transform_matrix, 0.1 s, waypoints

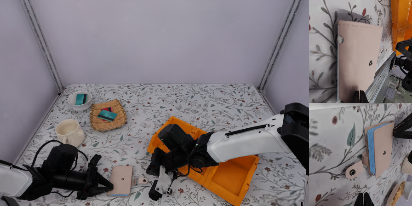R 194 35 54, 10 68 -72, 11 72 69, 0. L 145 167 33, 12 -83 -55, 10 -54 84, 0. Camera -165 -3 668, 76 3 -65, 3 -100 -2
right matrix: -0.990 0.106 0.096 0.194 0.143 0.717 0.682 0.035 0.003 0.689 -0.725 0.054; gripper: 0.000
left matrix: 0.988 0.099 0.119 0.145 0.154 -0.538 -0.829 0.167 -0.018 0.837 -0.547 0.033; gripper: 0.000

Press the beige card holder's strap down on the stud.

right matrix: -0.989 0.108 0.101 0.195 0.148 0.722 0.675 0.036 0.000 0.683 -0.731 0.053
left matrix: 0.987 0.104 0.126 0.146 0.163 -0.552 -0.818 0.173 -0.015 0.827 -0.562 0.021
